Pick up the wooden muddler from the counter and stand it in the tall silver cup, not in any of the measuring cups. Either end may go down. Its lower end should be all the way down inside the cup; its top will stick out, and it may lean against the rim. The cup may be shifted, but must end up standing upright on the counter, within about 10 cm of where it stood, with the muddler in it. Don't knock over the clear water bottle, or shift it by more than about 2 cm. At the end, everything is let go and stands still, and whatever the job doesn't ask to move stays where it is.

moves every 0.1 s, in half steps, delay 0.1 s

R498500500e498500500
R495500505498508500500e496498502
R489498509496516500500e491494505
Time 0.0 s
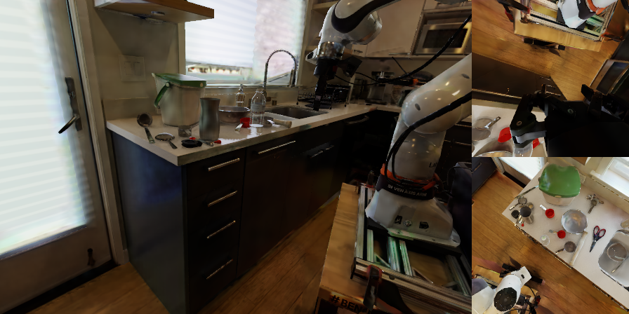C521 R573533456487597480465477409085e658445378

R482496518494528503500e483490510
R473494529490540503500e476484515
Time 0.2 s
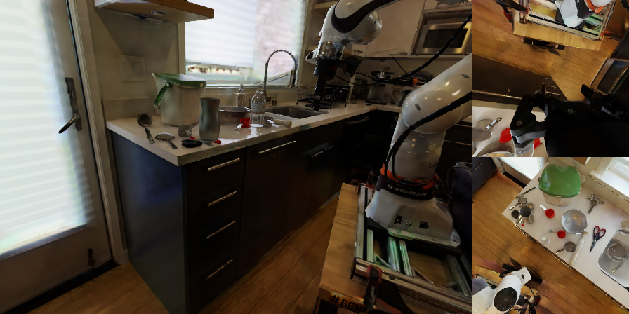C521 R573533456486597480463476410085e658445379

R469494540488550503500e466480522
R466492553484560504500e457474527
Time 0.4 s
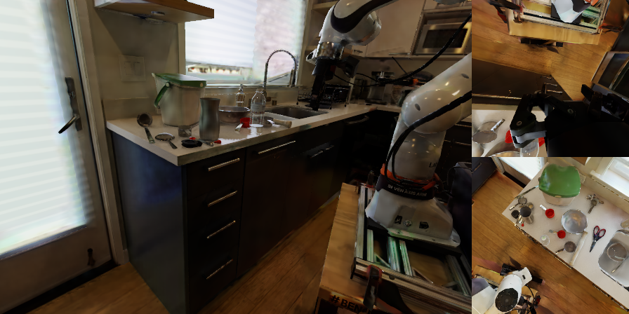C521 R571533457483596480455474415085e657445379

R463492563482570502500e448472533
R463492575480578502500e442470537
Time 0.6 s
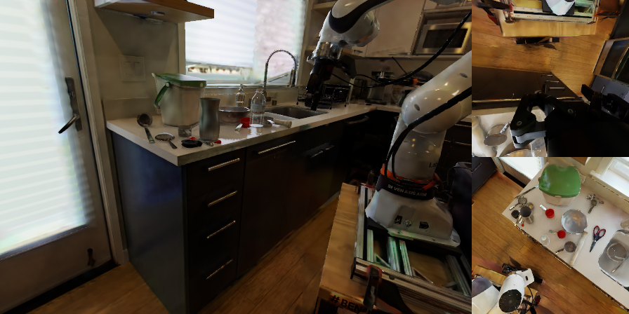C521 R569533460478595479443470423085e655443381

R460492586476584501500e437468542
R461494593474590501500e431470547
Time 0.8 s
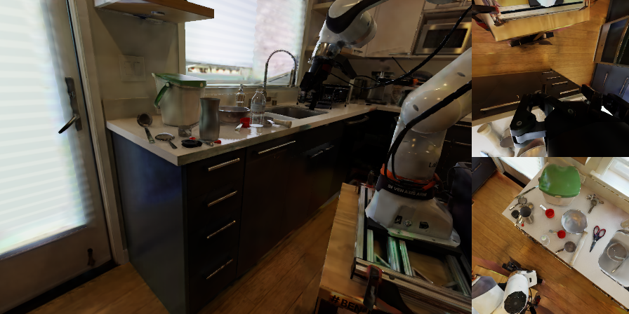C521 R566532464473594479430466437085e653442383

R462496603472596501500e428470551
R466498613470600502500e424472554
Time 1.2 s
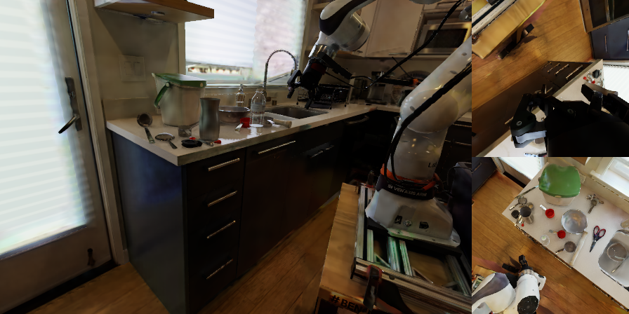C521 R559531479459590483411457488085e644438389

R482508633462610501500e421482566
R489510638462612503500e421486566
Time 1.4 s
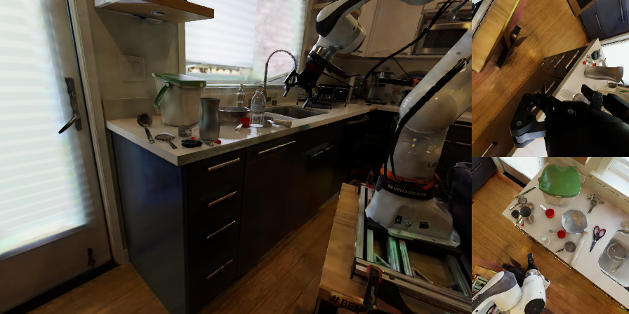C521 R558531485455588486411456510085e640437392

R497514643460612505500e422490568
R506518644460612505500e422494570
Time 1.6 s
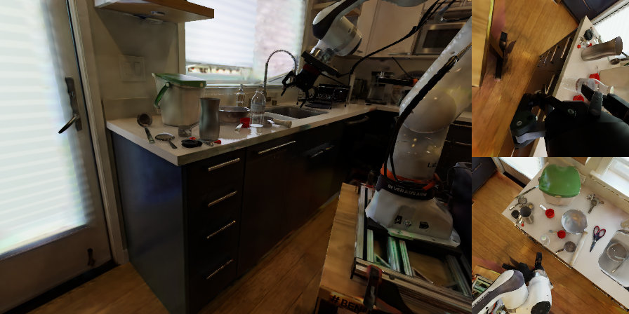C521 R557532496449586493421458545085e635436397

R514520645460610505500e424498572
R520522645461608507500e426502572
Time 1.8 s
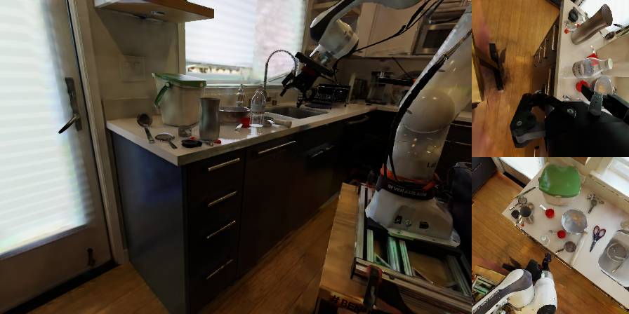C521 R558533504447585497434461563085e631435400

R526524642461606509500e428506571
R533526637463602511500e432508571
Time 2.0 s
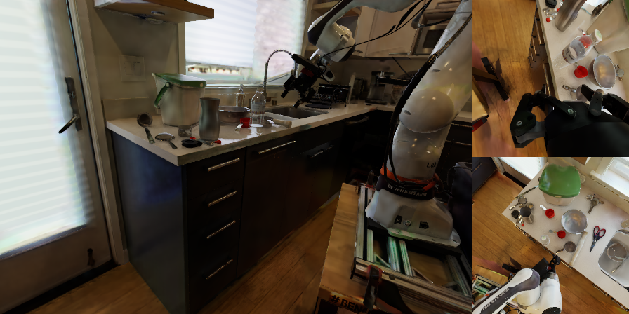C521 R559535513445584504454466582085e627435404

R538528630465598510500e436512568
R541528624467594512500e442514566
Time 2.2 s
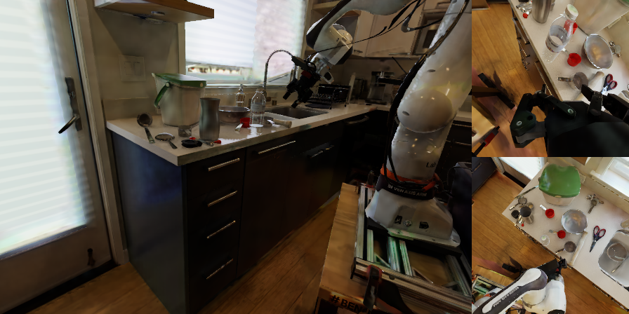C521 R562536522445583511478473594085e623436408

R542526616471588512500e447516561
R539524606473582513500e451518558
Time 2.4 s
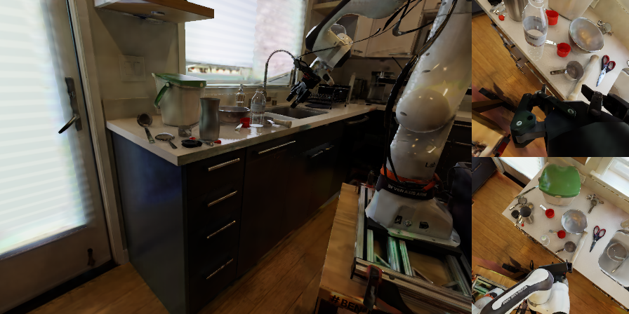C521 R566539530445582517502481598085e619436412

R538524596475574513500e456518554
R535520584479566513500e460518549
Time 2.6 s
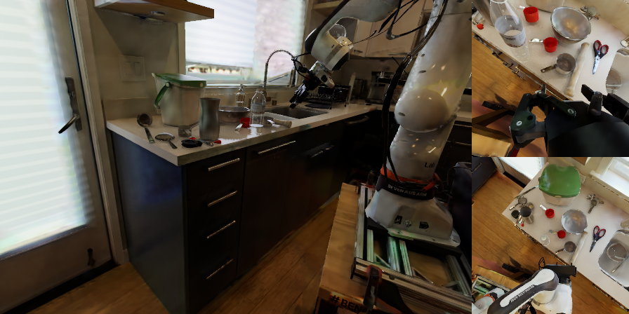C521 R569540537447582523522487597085e616437415

R533518574483558510500e465516543
R526512563487548510500e470514536
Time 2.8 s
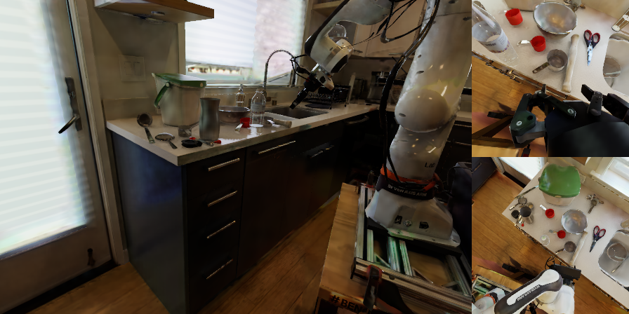C521 R572542542448581527537493592085e614438418

R517508552491538507500e475512529
R511504539493526505500e481510523
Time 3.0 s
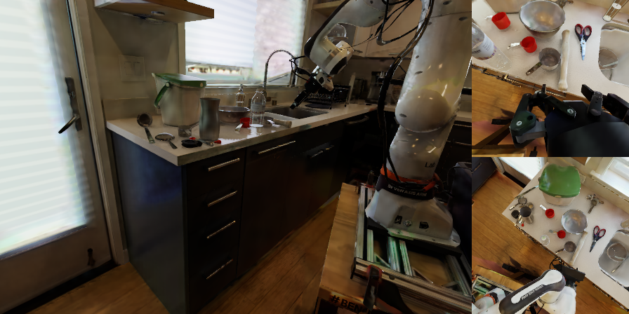C521 R575544545450581530548497588085e613439420

R504500530497518504500e486508516
R501498522498512502500
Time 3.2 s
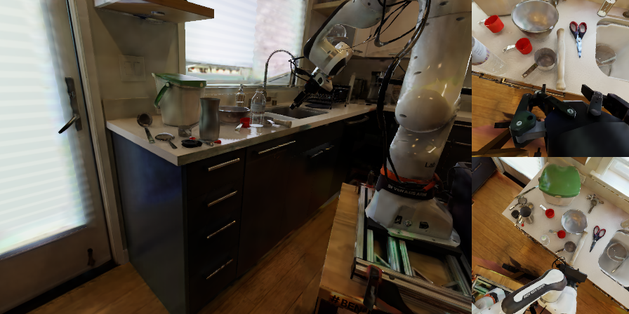C521 R576544547451581531552499585085e612440421

R500496518498508502500
R500496516498506502500
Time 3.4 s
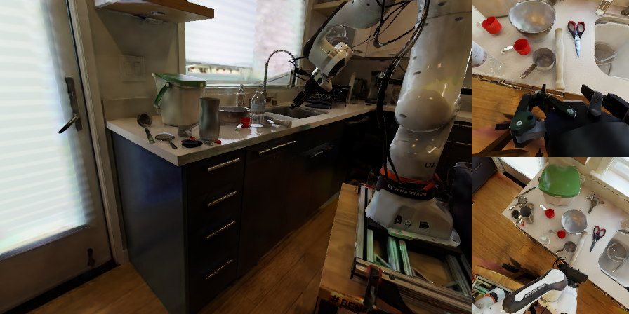C521 R576545548451581532554499584085e611440422

R498494514
R497496512
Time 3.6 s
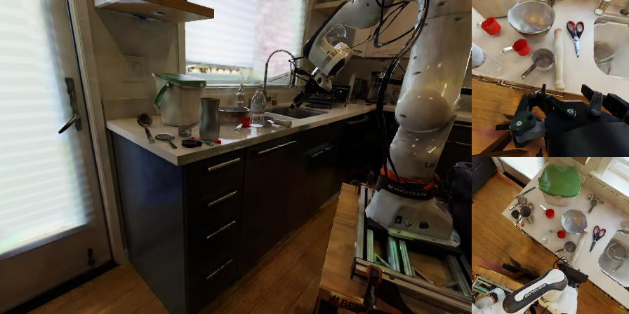C521 R576544548451581532555500584085e611440422

R497498508
R498500502
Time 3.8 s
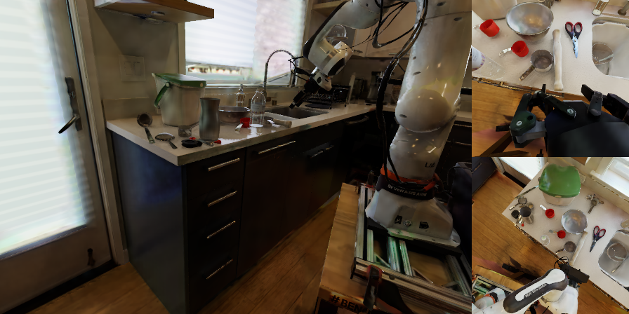C521 R576544550452581533556500583085e611440423

hold
hold
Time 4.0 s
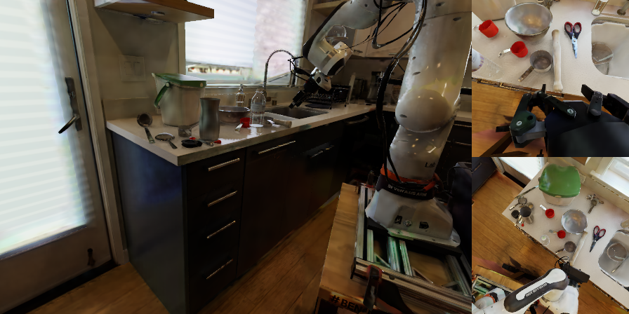C521 R576544550452581533556500583085e610440423

hold
hold
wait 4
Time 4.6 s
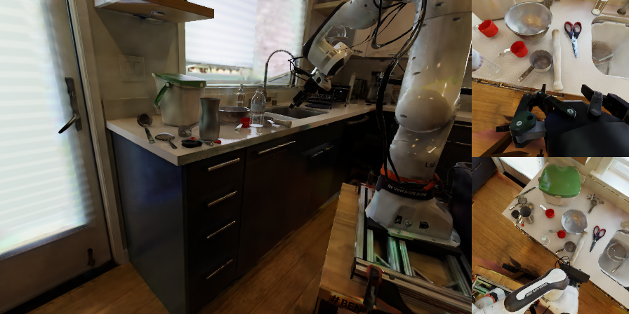C521 R576544550452581533556500583085e610440423

hold
hold
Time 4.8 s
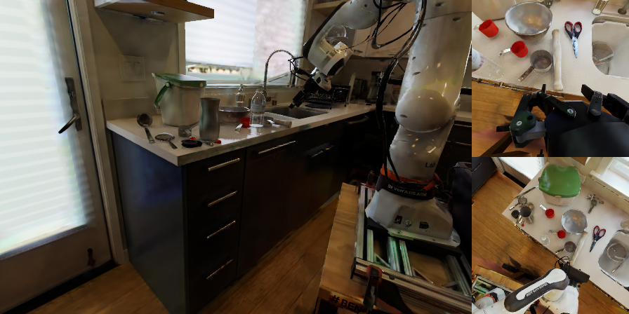C521 R576544550452581533556500583085e610440423

hold
R487524508502500500474
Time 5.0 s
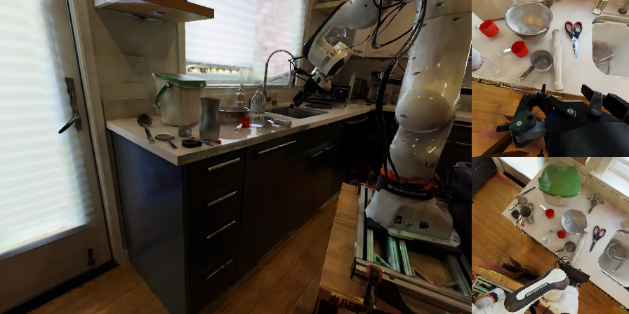C521 R576544550452581533556500583085e610440423

R474550515502500500474
R468566522502498498478
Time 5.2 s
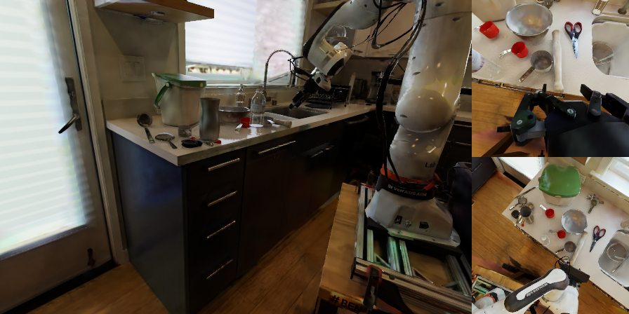C521 R575544550451581533557501582077e610441423

R465582530501498496487
R466584536503498494500
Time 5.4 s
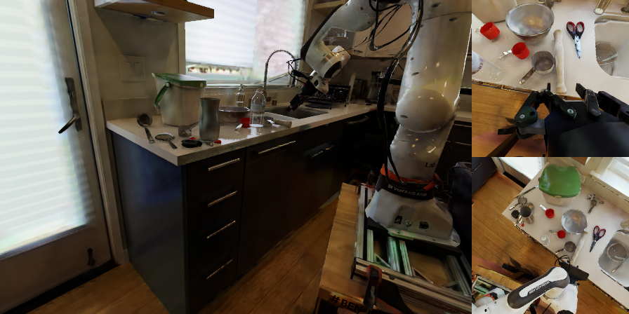C521 R572548550449580532557503582061e607442425

R471580540503498494500
R482560534505500493500
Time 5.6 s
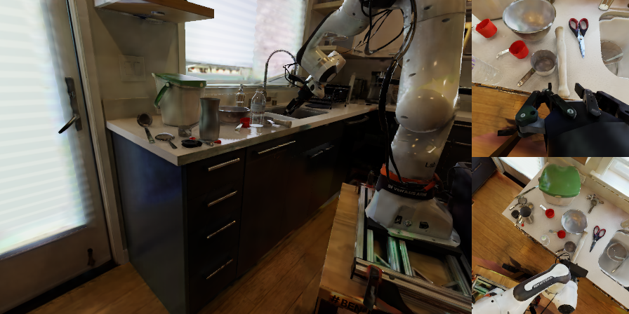C521 R569554551449580531556503583059e604444429

R488550534505500493500
R494542531505500495500
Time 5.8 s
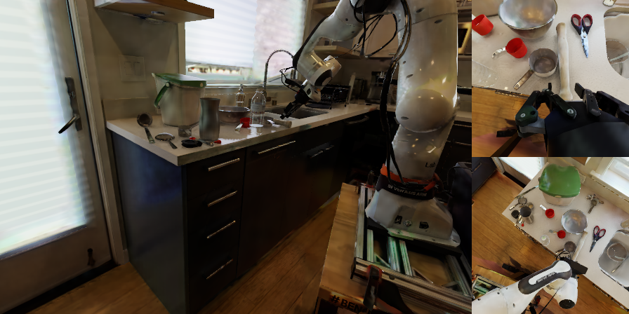C521 R566558553449581531556503583059e601446432

R495536529505500495500
R497534527505500495500
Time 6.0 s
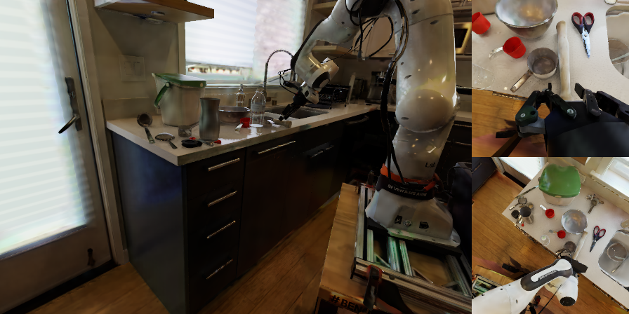C521 R565560554450581531556503583059e599448433

R501528522505500495500
R501526522505500495500
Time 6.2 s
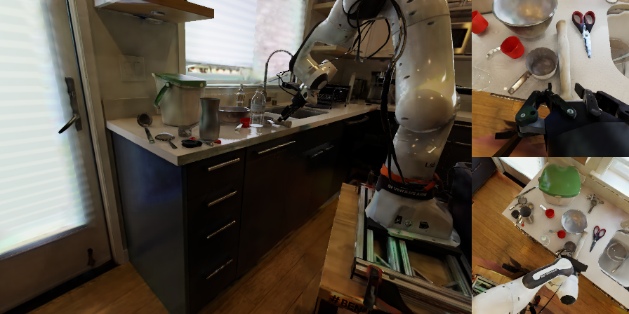C521 R564562555450581531556503583059e598449435

R502526520505500495500
R500526520505500495500
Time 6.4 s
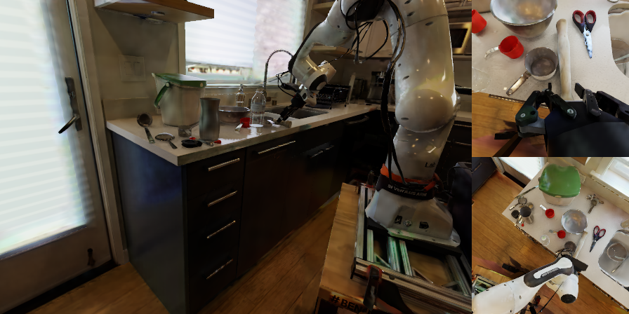C521 R563563555449581531556503583059e597450435

R500528520505500495500
R502526520505500495500
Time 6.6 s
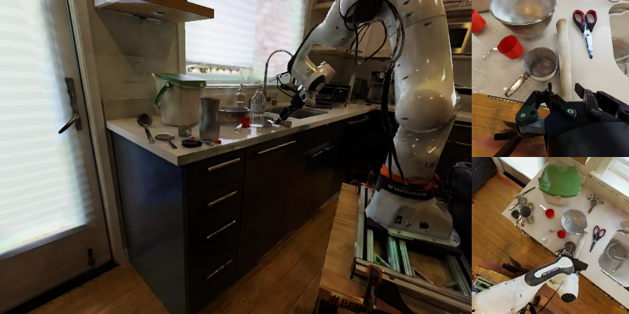C521 R563564556449581531556503583059e596450436

R506522517505500495500
R508518515505502495500
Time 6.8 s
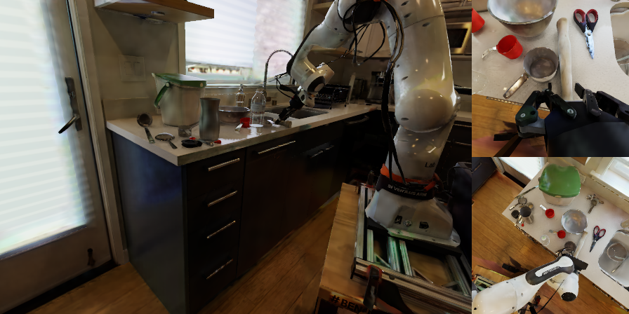C521 R562565556449581531556503583059e596451437

R510514513505502495500
R510512513505500495500
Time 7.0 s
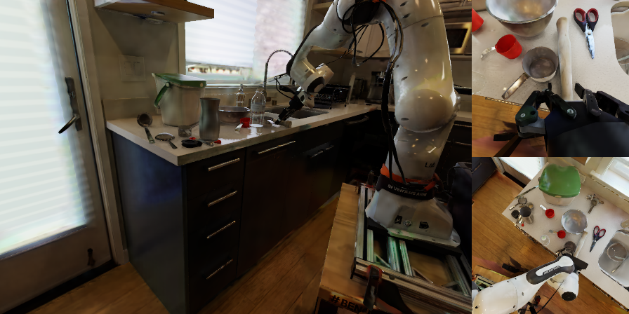C521 R562565556449581531556503583059e596451437

R510512513505500495500
R509510511503500496500
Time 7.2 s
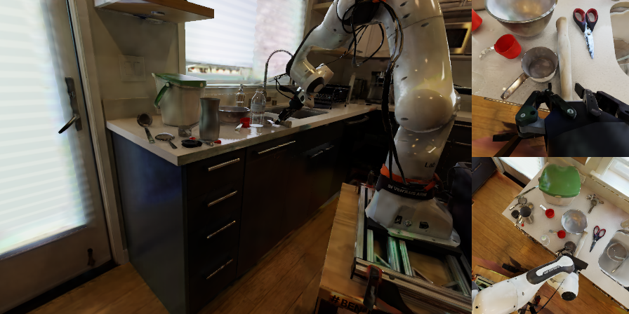C521 R562566557450581531556502583059e596452438

R507508507
R502504504
